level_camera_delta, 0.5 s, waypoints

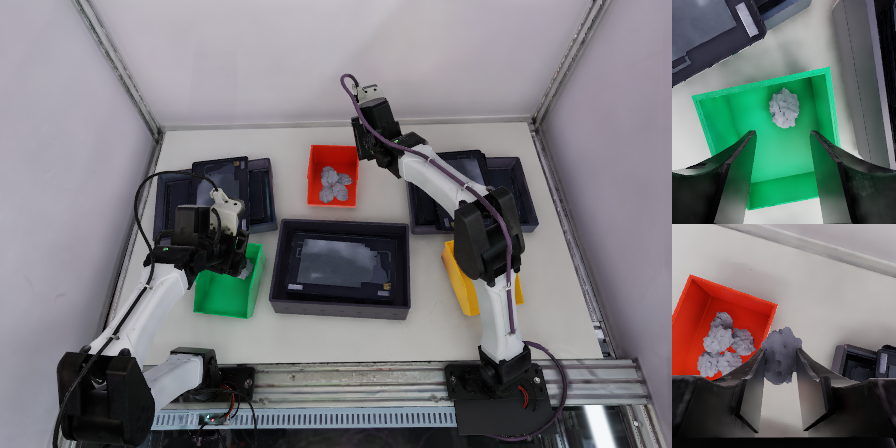R 54 793 709, -18 57 80, 96 -6 26, 29. L -267 858 432, 20 80 57, 94 0 -33, 52. Camera 953, -3 85 52, 100 3 0

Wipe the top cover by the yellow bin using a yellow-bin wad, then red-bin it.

R415527535505478509521 L500500500500500500501
